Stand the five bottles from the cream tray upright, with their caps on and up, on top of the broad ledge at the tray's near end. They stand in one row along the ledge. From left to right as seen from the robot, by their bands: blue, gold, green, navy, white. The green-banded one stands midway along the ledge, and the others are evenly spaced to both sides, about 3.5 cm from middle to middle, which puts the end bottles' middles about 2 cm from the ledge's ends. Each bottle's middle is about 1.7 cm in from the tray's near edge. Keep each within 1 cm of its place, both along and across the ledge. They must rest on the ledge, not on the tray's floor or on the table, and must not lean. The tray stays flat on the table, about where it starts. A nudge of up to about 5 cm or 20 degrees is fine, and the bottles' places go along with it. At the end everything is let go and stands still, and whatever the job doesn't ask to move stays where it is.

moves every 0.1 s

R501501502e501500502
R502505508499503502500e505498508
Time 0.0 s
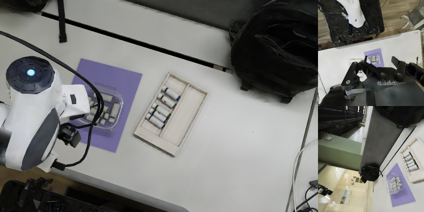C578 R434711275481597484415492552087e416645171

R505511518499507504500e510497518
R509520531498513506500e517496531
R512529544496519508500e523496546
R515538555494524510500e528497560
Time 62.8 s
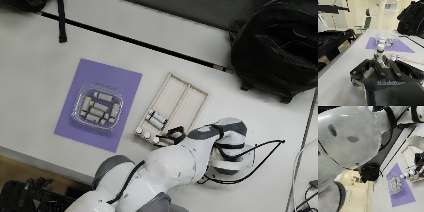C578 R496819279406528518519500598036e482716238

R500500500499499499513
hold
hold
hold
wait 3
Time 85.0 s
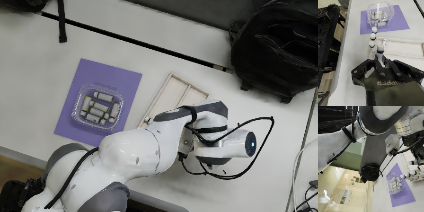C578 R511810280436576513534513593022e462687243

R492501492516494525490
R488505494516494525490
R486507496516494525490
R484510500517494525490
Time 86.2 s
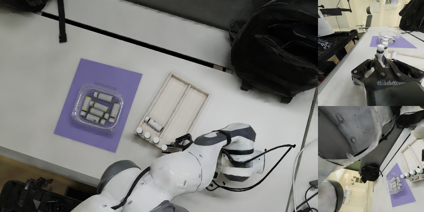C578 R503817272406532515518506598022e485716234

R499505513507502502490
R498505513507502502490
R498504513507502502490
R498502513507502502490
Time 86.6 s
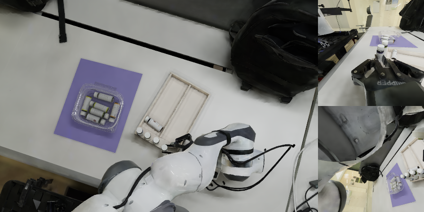C578 R503818272406531515518506598022e485718234

R499502513507502501490
R498502513507502501490
R498502513507502501490
R498502510506502501490
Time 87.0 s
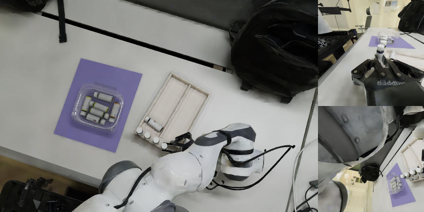C578 R503818274406530517519503598022e485719234

R499501506504501501490
R500501503
hold
hold
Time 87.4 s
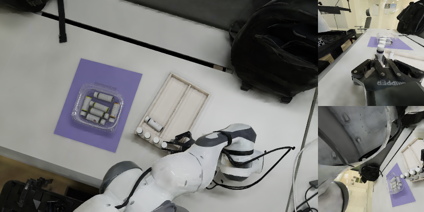C578 R503818275406529519519500598022e486719234

hold
hold
R500501500500500499522
R500501500500500499522
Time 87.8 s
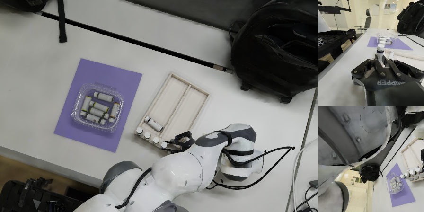C578 R503818275406528519519500598026e486719234

R500501500499500499522
R500501500499500499513
hold
hold
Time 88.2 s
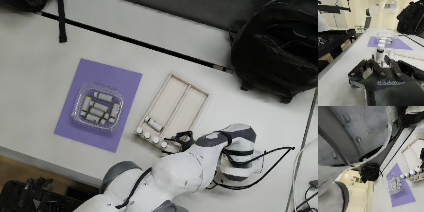C578 R503819275406529519519500598044e486720234

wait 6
R506497498
R512495496498500498500
R521492494496501494500
R529490493494502490500
R529487497491502485500
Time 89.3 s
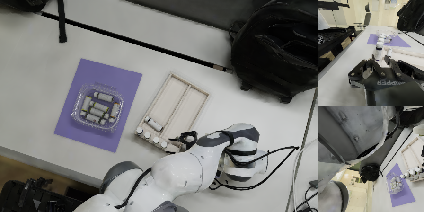C578 R508819275408536519521500598044e485718234

R526484503489502481500
R517483510487502478500
R508484514485502477500
R498486515485503476500
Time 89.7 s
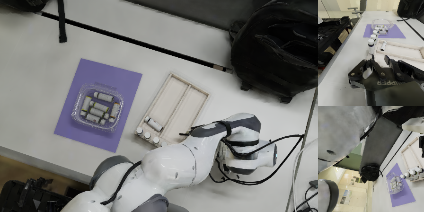C578 R517816280420557517524505597044e479709238

R493488514485503477500
R489490511485503477500
R488492509485503477500
R486493508485503477500
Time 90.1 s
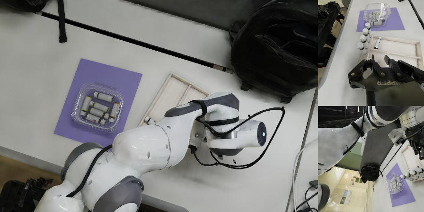C578 R517814289437577511530511595044e465697246

R485494507485503477500
R483495506485503478500
R483495506485503477500
R482496505485504477524
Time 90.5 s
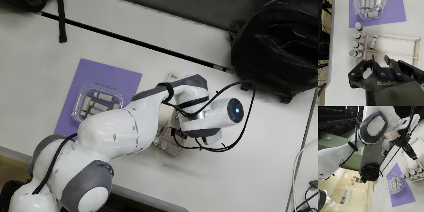C578 R514814296458591502536515592045e449690252

R481496504485504477524
R480497502485503477522
R480498501486503477509
R480499498486503477500
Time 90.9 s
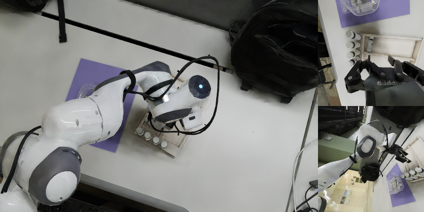C578 R508814302480598491543517588068e432688255

R482500495487503479500
R487500491489502483500
R493502489490502484500
R498503486490502485500
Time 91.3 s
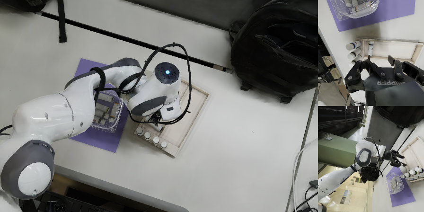C578 R501814304496599484549516586068e419688256

R501504486490502485500
R501504487490501485500
R500504487490501485500
R500503487489501485500
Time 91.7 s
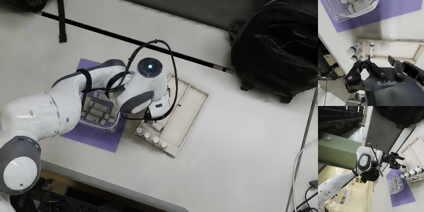C578 R499815304507597477552516584068e412691257

R502502487491501487500
R506501488493500491500
R509500488495500493500
R511498487495500495500
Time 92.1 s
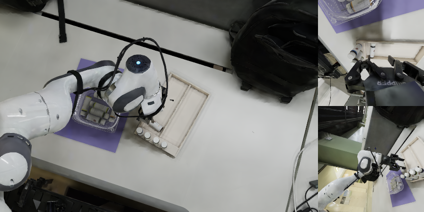C578 R498816303513596474554515583068e407694257

R510497488496500496500
R508497489496500497500
R505499491497500498500
R502500494
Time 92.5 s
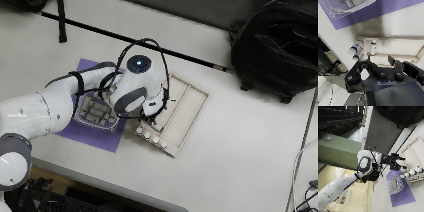C578 R500816301515595472554516582068e407694257

R501501496
hold
hold
hold
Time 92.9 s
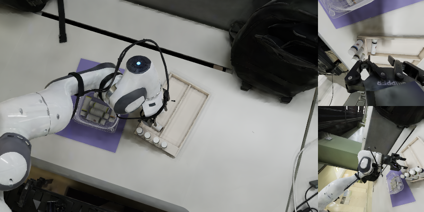C578 R500816300516594471554517582068e406694257

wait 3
R498502499
R497504497
R497505497
R496507497499500501500
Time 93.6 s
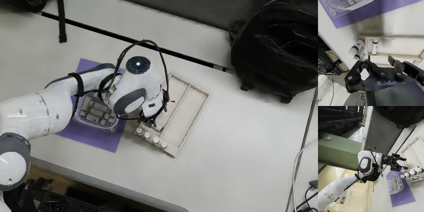C578 R500816299516594470554517582068e406694257

R496509498
R497509500
R496511500
R496512501
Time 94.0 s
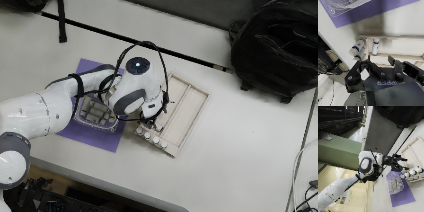C578 R500818298516594469554518582068e406695258

R496511502
R496512503
R497513503501500502500
R497512504
